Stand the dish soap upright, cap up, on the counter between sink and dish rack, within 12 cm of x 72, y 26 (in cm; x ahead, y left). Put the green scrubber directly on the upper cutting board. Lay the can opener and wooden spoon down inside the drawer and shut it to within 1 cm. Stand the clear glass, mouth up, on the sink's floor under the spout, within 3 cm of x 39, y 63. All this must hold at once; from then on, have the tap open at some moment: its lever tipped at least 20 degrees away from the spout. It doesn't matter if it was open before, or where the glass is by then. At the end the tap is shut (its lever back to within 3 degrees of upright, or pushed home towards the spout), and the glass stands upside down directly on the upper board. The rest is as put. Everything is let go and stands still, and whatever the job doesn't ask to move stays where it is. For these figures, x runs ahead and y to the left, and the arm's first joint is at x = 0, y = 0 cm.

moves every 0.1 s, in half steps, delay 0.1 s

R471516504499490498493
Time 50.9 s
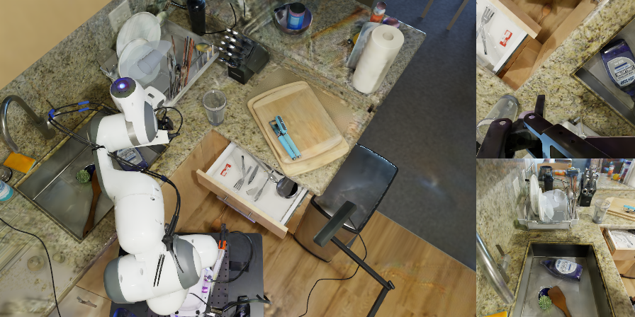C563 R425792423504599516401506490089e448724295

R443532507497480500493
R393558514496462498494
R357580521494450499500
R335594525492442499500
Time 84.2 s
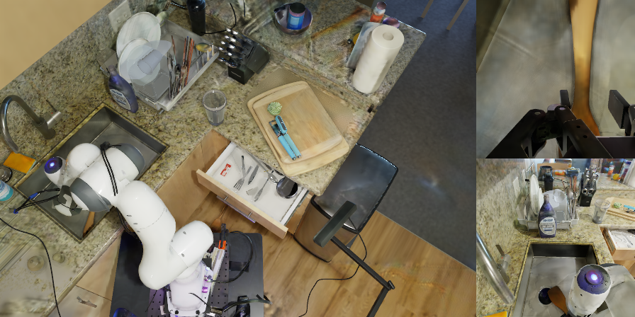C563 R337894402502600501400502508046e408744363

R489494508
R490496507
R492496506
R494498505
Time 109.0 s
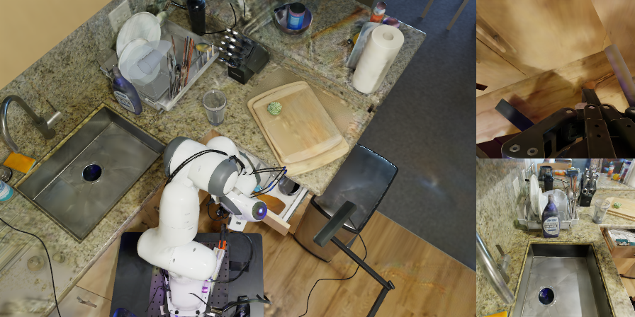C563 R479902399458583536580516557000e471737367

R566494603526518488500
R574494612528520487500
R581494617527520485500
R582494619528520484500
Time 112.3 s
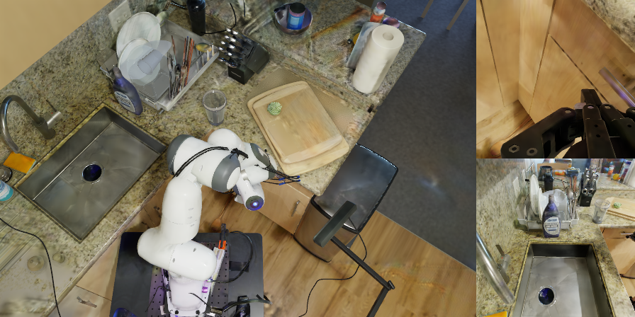C563 R504888442491565575594481528009e472739370

R416316581534478532540
R420346604535478534540
R419378619534476537540
R422440627529478533532
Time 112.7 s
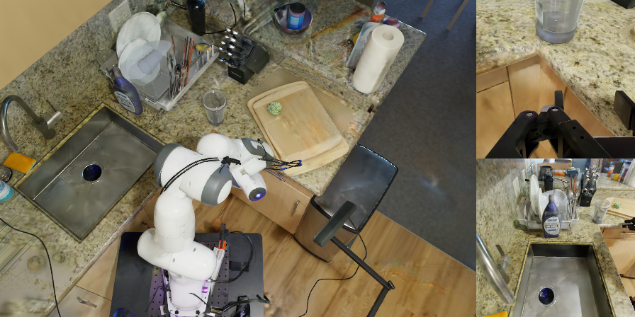C563 R491858459473543586594492534071e467731359

R427494630523480528518
R445536605514484519505
R463558584508490514500
R483552555503496508500
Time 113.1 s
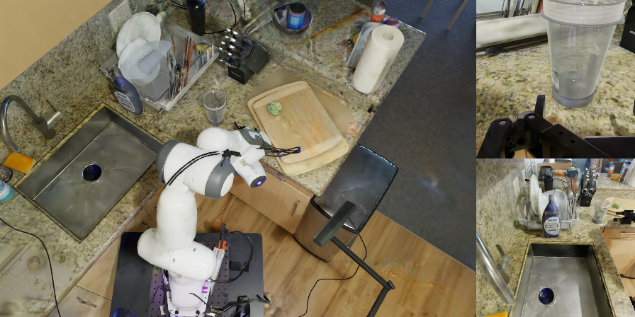C563 R482854473461530587591499541089e468734364

R495532534
R500512517
R501498512
R499494508
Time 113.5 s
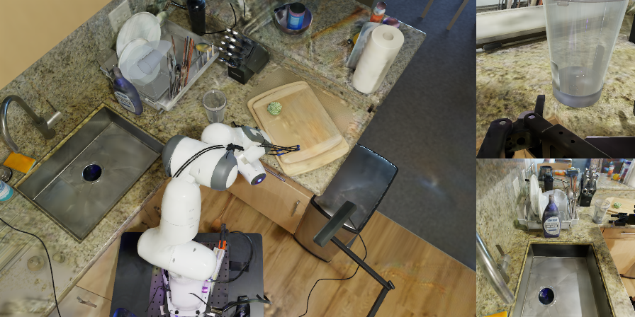C563 R480860477459529586590501543089e470739371

R499496506
R498498504
hold
hold
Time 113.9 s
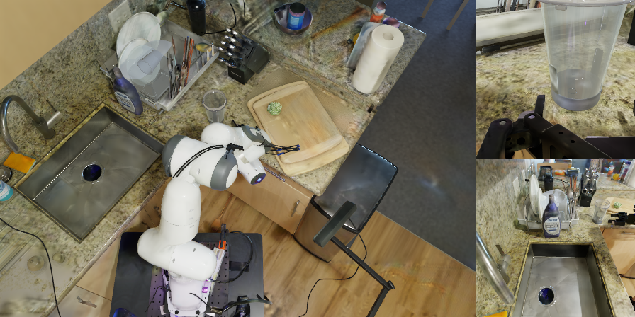C563 R480859478459528587591501542089e470739371

hold
hold
hold
hold
hold
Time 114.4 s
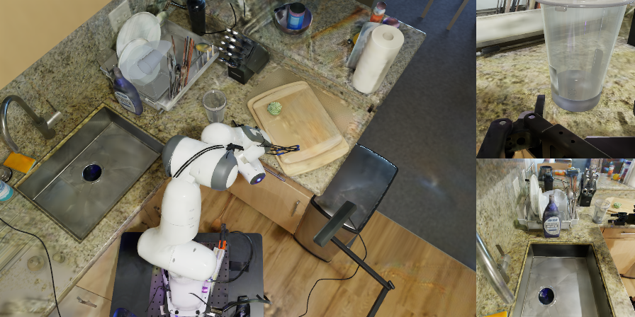C563 R480859478459528587591501542089e470739371

hold
hold
hold
hold
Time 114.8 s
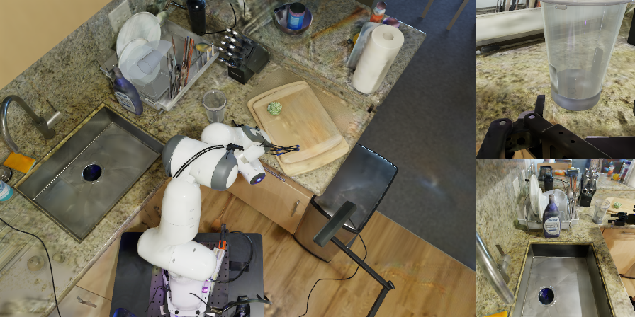C563 R480859478460528587591501542089e470739371

hold
R490500517
R482504536
R470506554
R464514566
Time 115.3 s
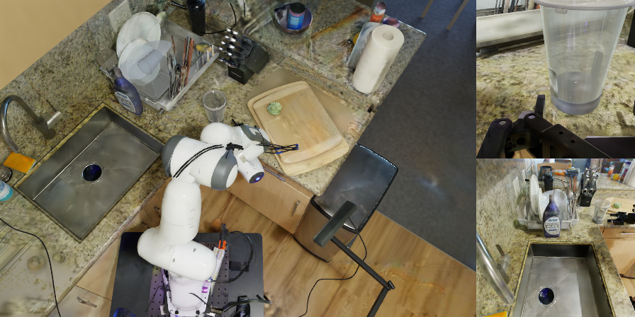C563 R479858480460528587591500541089e470740372

R462520567
R466526565
R471526558
R477524554
